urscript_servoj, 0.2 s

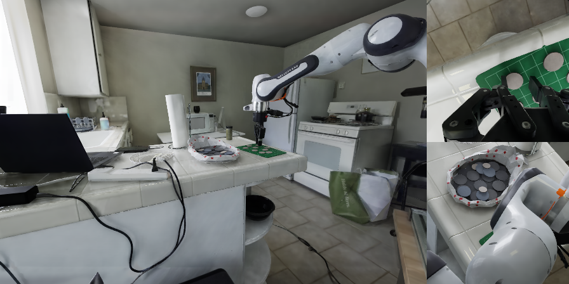R joints -35 35 27 -86 -17 117 -48, 682 -177 23, 0 0 -100, -68 73 0, 38. Camera 230 694 237, 65 -73 -21, -75 -67 -2
servoj([-0.6153, 0.6045, 0.4628, -1.5005, -0.3035, 2.0504, -0.8448])
rq_move(144)

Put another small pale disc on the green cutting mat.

servoj([-0.6137, 0.6092, 0.4639, -1.4887, -0.3030, 2.0438, -0.8442])
